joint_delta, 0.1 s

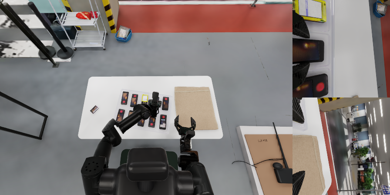R joints 31 -5 -2 -118 -13 -2 -6, 436 -279 140, 99 -10 -12, -11 -99 -12, 95. L joints -50 5 -64 -64 77 30 51, 593 -56 25, 65 -9 -76, -13 -99 1, 52. Camera 66 -10 1243, 42 3 -91, 3 -100 -2

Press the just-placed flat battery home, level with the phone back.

L497509507474515515521501
